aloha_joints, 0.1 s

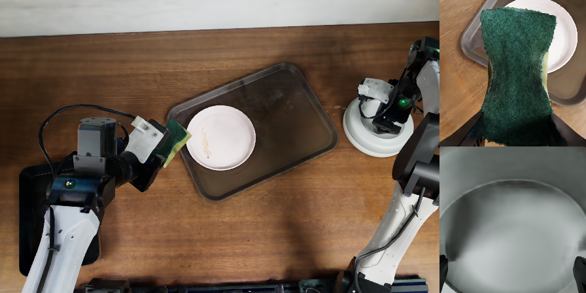R joints -22 135 113 -67 0 -81, 427 -419 50, 0 -1 -100, 87 -50 1, 93. L joints -7 67 51 -39 21 27, 295 154 191, 49 -41 -77, -63 -77 1, 43. Camera 35 22 916, 35 -1 -94, -4 -100 -1
[-0.117, 1.161, 0.893, -0.681, 0.360, 0.468, 0.46, -0.386, 2.360, 1.971, -1.174, 0.004, -1.417, 0.99]

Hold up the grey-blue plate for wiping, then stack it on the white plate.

[-0.117, 1.161, 0.893, -0.681, 0.360, 0.468, 0.29, -0.381, 2.313, 1.865, -1.123, 0.006, -1.419, 1.00]
